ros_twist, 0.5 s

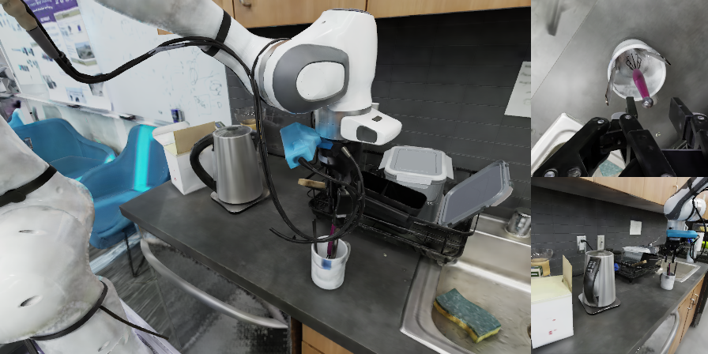R 383 -258 168, -1 0 -100, 82 57 -1, 38. Camera -56 -413 500, 71 52 -47, 56 -82 -6

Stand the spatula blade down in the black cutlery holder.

twist: {linear: {x: 0.055, y: 0.086, z: 0.017}, angular: {x: -0.30, y: -0.42, z: 0.43}}
gripper: {position: 0.046}
